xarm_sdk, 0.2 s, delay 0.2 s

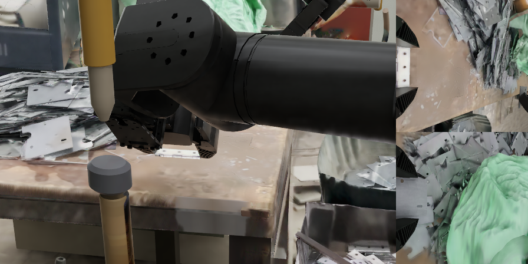R 536 -196 81, 64 2 -77, 3 -100 -1, 56. L 567 164 47, 13 -76 -64, -99 -16 -1, 57. Camera 254 887 387, 34 -86 -38, -93 -36 -2
right.set_servo_cartesian([535.6, -196.0, 81.0, -179.5, -39.9, 1.2])
right.set_gripper_position(507)
left.set_servo_cartesian([566.7, 164.2, 46.7, -179.2, -50.0, -81.7])
left.set_gripper_position(511)

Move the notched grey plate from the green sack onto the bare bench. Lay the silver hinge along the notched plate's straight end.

right.set_servo_cartesian([533.4, -144.4, 77.8, -179.3, -40.0, 1.2])
right.set_gripper_position(382)
left.set_servo_cartesian([565.2, 172.5, 46.5, -179.2, -50.0, -79.3])
left.set_gripper_position(387)
